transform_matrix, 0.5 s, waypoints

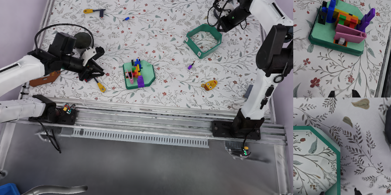R 471 -331 84, 24 18 -96, 63 -77 1, 32. L 188 198 100, 11 -73 -68, -87 -40 28, 18. Camera -154 -21 854, 31 2 -95, 8 -100 1
right matrix: 0.738 0.632 0.236 0.471 0.607 -0.775 0.175 -0.331 0.293 0.014 -0.956 0.084; gripper: 0.032
left matrix: 0.480 -0.870 0.115 0.188 -0.557 -0.403 -0.726 0.198 0.678 0.285 -0.678 0.100; gripper: 0.018

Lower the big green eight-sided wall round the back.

right matrix: 0.753 0.625 0.204 0.475 0.603 -0.780 0.165 -0.327 0.262 -0.001 -0.965 0.047; gripper: 0.033
left matrix: 0.480 -0.870 0.114 0.188 -0.557 -0.402 -0.727 0.198 0.678 0.285 -0.677 0.100
